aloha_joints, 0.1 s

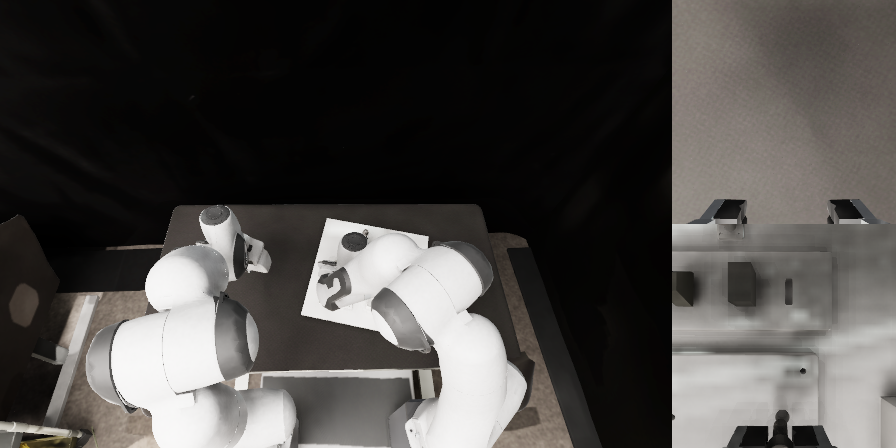R joints 42 24 -10 -140 17 163 75, 417 -20 50, 1 1 -100, -24 -97 -1, 11. L joints 4 -4 4 -151 0 147 67, 423 311 181, 0 0 -100, -24 -97 0, 39. Camera -81 49 1200, 54 -2 -84, -3 -100 1
[0.077, -0.066, 0.070, -2.634, 0.008, 2.568, 1.169, 0.50, 0.733, 0.411, -0.182, -2.450, 0.294, 2.852, 1.313, 0.15]

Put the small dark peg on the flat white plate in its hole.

[0.077, -0.066, 0.070, -2.634, 0.008, 2.568, 1.169, 0.51, 0.743, 0.414, -0.196, -2.447, 0.283, 2.845, 1.322, 0.00]
